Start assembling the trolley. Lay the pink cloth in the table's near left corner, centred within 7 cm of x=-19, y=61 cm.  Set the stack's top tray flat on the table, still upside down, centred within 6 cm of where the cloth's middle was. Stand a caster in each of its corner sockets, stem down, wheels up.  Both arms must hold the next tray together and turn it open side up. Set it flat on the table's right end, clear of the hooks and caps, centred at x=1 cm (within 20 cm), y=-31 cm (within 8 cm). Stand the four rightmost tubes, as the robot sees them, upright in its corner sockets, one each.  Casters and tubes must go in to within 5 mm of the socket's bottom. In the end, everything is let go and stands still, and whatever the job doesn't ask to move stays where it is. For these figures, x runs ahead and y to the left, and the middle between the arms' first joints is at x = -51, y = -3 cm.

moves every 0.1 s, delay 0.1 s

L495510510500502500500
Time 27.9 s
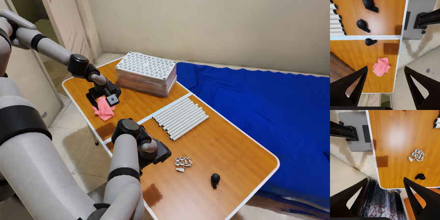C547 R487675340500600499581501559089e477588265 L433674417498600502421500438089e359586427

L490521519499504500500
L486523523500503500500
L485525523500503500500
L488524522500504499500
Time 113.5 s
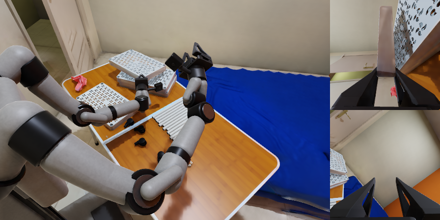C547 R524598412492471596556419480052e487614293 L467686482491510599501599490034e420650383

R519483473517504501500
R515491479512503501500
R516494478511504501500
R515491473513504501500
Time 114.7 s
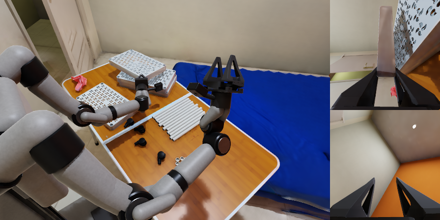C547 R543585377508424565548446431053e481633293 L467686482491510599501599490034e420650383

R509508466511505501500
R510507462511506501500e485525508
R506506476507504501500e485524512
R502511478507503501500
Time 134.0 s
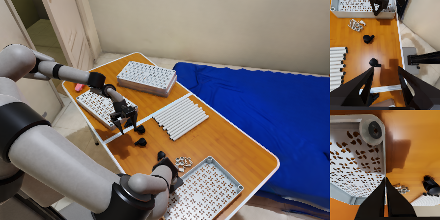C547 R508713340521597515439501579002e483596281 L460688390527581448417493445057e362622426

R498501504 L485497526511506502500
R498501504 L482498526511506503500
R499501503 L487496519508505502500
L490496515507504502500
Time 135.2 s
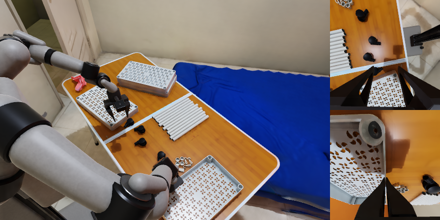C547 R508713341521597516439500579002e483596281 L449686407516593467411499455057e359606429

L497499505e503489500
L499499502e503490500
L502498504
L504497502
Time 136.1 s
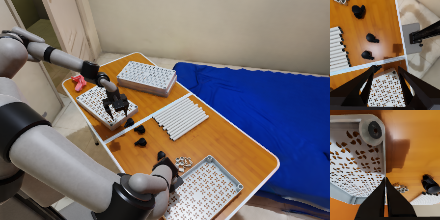C547 R509713341521597516439500579002e483597281 L447686408514594468410498457057e359603429

L502499501
hold
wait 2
R499500500500500500525
R499500500500500500525
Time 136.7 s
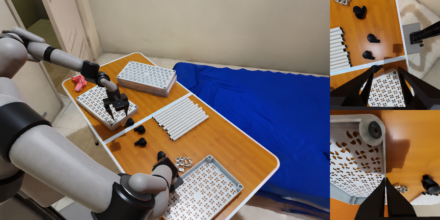C547 R508713341520597516439500579005e483597281 L448686408514594468410499457057e359603429

R500500499500500500519
R502498499
R501498499
hold
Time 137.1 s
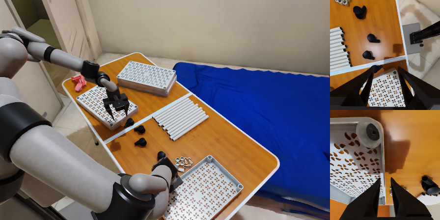C547 R508713341520597516439500579025e483596281 L448686408514594468410499457057e359603429

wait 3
R501480499
R501460499
R505467505503508502500
R507487509505516504500
R502502510506518506500
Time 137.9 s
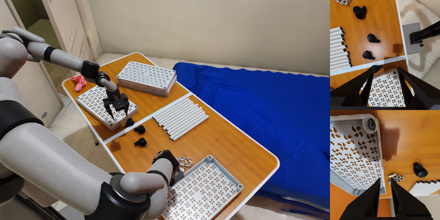C547 R509702345520596520446493584025e482590278 L448686408514594468410499457057e359603429

R500504510506518507500
R503502512506518506500
R505501511506518506500
R503502510506518507500
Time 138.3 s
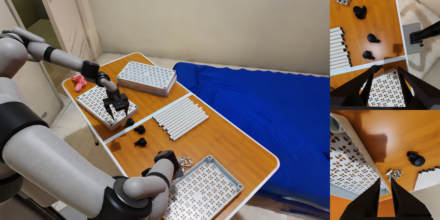C547 R509702350516595525466482592025e482593278 L448686408514594468410499457057e359603429

R503502511506519507500
R503502511506519506500
R502502511507518506500
R499502513507517507500
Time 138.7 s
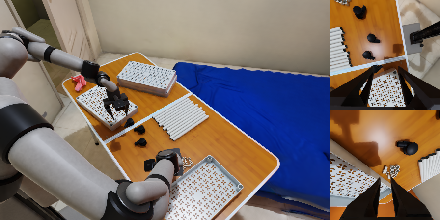C547 R511702355516594530492471595025e483596278 L448686408514594468410499457057e359603429

R501501513507518507500
R501500515508518507500
R499500516508517507500
R499500517508517507500
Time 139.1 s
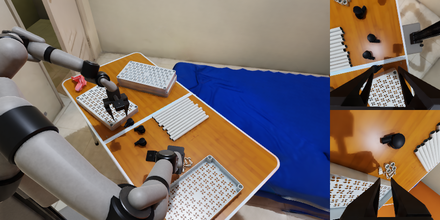C547 R513702359517592535519462591025e483600278 L448686408514594468410499457057e359603429

R498500518508517507500
R499500518509517507500
R499501518509517507500
R499501517508517507500
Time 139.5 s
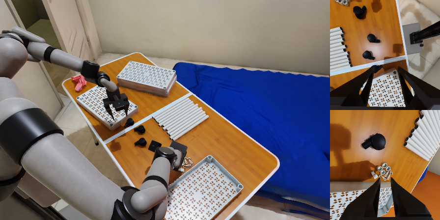C547 R514702365519589541543455578025e483604278 L448686408514594468410499457057e359603429

R498500518508517507500
R498500518508517507500
R498501518508517507500
R498501518509517508500
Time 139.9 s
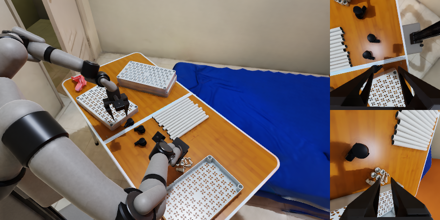C547 R516701371523586545565452560025e483610280 L448686408514594468410499457057e359603429

R498501518509517507500
R498501517508517507500
R497501518508517507500
R498500519508517507500
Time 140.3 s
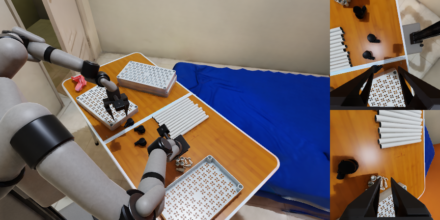C547 R517701377527583548580453536025e483617282 L448686408514594468410499457057e359603429

R498501518508517507500
R497501518509516508500
R497501517509516508500
R498501517508517507500
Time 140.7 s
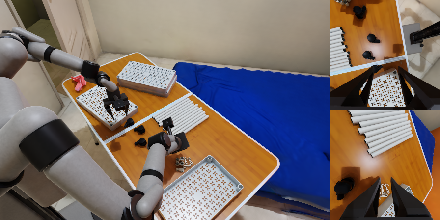C547 R518701383532580550590457510025e481625286 L448686408514594468410499457057e359603429

R497501517508518507500
R496502518509517508500
R498503516508517508500
R499503516508517508500e479537517
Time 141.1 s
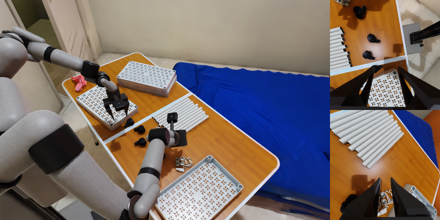C547 R519700389538577551592465483025e478635290 L448686408514594468410499457057e359603429

R498502517508518507500e475540519
R495503518508517507500
R493504519508516508500
R499502517509518508500e469531528
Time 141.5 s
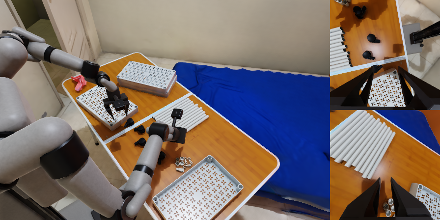C547 R520700394545575548587475458025e469648298 L448686408514594468410499457057e359603429

R500501516508518508500e465530532
R495503517508516507500
R494502517507513506500
R500502510505511505500
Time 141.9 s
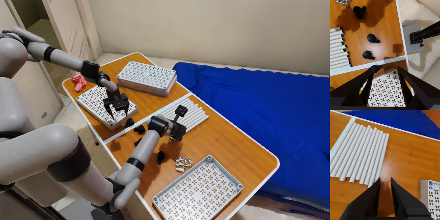C547 R521700400549575545577488437025e459657308 L448686408514594468410499457057e359603429

R500501506503506503500
R498501506503505502500
R500502505503506502500e480507519
R499502506503507503500e478506522
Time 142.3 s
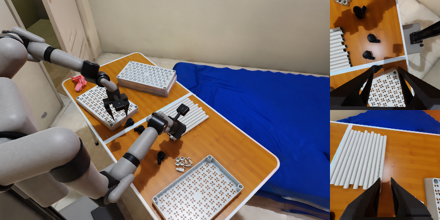C547 R522700402551574543570493429025e453660315 L448686408514594468410499457057e359603429

R496501509504506504500
R498499510504506504500
R501500505503505502500
R500501502501503501500e488501512
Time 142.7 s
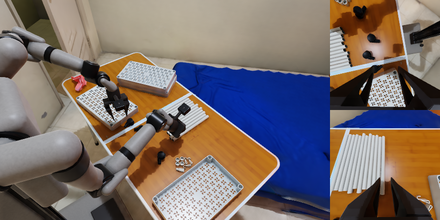C547 R522700404552574542564499423025e447661322 L448686408514594468410499457057e359603429

R499502501e490502509
R497501503
R498499503
R498499503
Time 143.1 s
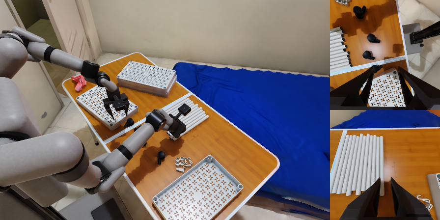C547 R522700404553574541562498422025e445661324 L448686408514594468410499457057e359603429

R499499502
R499500502
R499500502
hold
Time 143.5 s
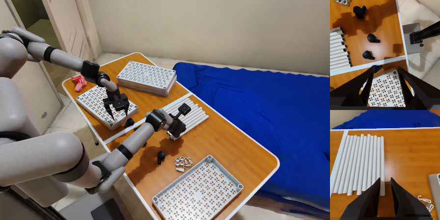C547 R522700405553574541562499422025e445661324 L448686408514594468410499457057e359603429

hold
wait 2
R510508508
R519516517
R517511513
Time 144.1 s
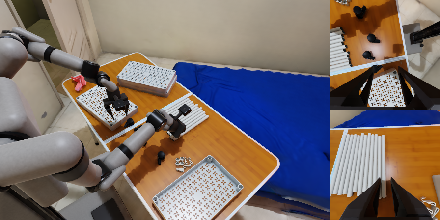C547 R523704406551575541562500422025e445660326 L448686408514594468410499457057e359603429

R517503515e503487524
R518505517e503484527
R514510516
R509509512
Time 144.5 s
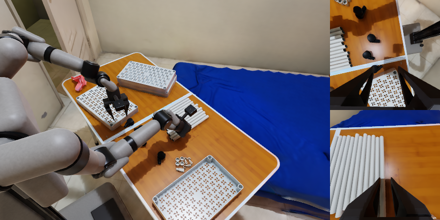C547 R529710411551576541562500422025e448654334 L448686408514594468410499457057e359603429

R509507506
R505506503e498494510
R502505501e495497509
R500503503
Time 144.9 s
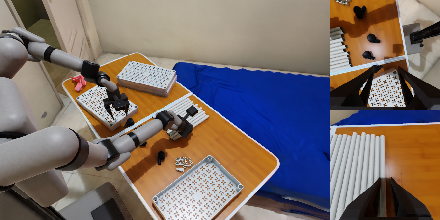C547 R532713413552575541562500422025e451651338 L448686408514594468410499457057e359603429

R499506502
R501508498
R502507496
R501508496
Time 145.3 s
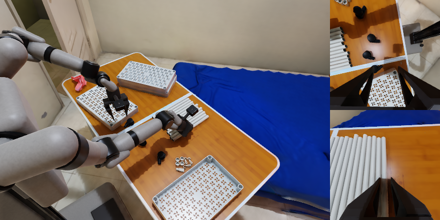C547 R533713415552574542562500422025e451650340 L448686408514594468410499457057e359603429

R501508495
R503506496
R503503497e498499504
R502502497e497499504
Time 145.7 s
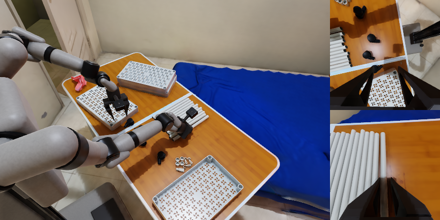C547 R532716414552575542562501422025e451649340 L448686408514594468410499457057e359603429

R502499499
R500500500500501500475
R501500499500501500475
R502499499499500499486
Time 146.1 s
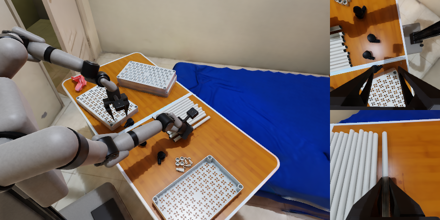C547 R532716414552575542562501422015e450649341 L448686408514594468410499457057e359603429

R502500498499500499487
R501500499500500499487
hold
hold
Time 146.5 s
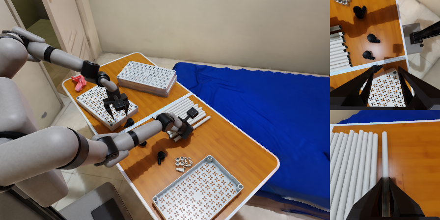C547 R533716414552575542562500422015e450650340 L448686408514594468410499457057e359603429

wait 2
R501485499
R501470498499500500490
R508466489495494500490
R514470480491488500490
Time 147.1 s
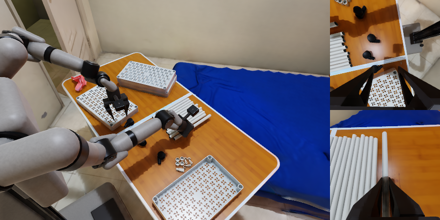C547 R533709413551575541563499423015e449651339 L448686408514594468410499457057e359603429

R520476470487485499490
R522477468486485498490
R522476471487485498490
R524474470487485498490
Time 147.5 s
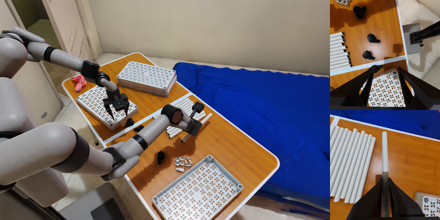C547 R538701403543582538578489438015e459650329 L448686408514594468410499457057e359603429

R524474469487485498490
R523474469487486498490
R522475469487486498490
R522475470487485499490
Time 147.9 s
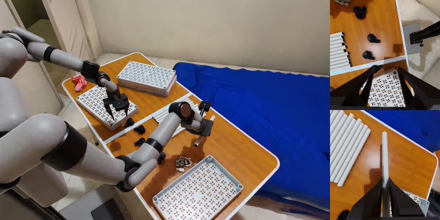C547 R546692392537588532589478460015e473641317 L448686408514594468410499457057e359603429

R522476469487485499490
R523476468487486499490
R522478468487486499490
R522479469487486499490
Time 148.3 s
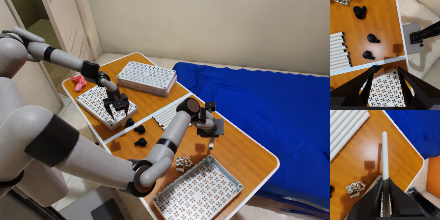C547 R552684381531592523595472484015e483627308 L448686408514594468410499457057e359603429

R523480469487486499490
R523480468487486498490
R522482468487486498490
R522484468487486499490
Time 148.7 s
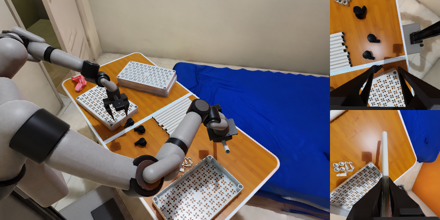C547 R560678370528595513595471510015e487614302 L448686408514594468410499457057e359603429

R521487468487486499490
R521487468487486499490
R520489468487486499490
R520491468487486499490
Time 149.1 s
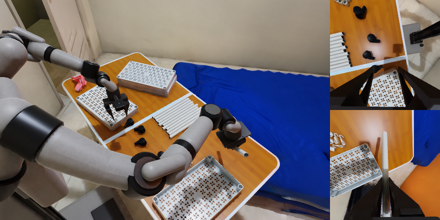C547 R567673359527596502590474536015e488607299 L448686408514594468410499457057e359603429

R520492469486486499490
R519494469486486499490
R519496471487486499490
R519496471487486500490
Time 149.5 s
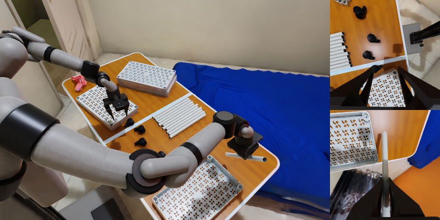C547 R575672347530595490579481559015e489603298 L448686408514594468410499457057e359603429

R518497472489488500490
R514497482491489499490
R511498488493491499490
R506498496497495499490
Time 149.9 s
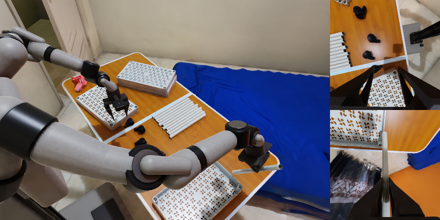C547 R581672335532593480568492573015e489601300 L448686408514594468410499457057e359603429

R506498497498496499490
R507498495497495499490
R507498494497496499490
R506498496498496500490
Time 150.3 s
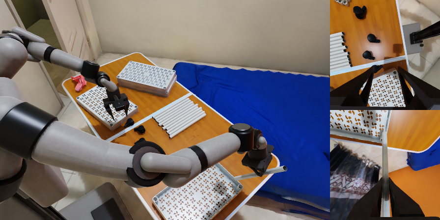C547 R583672332534591477563496578015e489601302 L448686408514594468410499457057e359603429

R505498499499496500490
R504498499499497499490
R503499500499497499490
R504499498499498499490
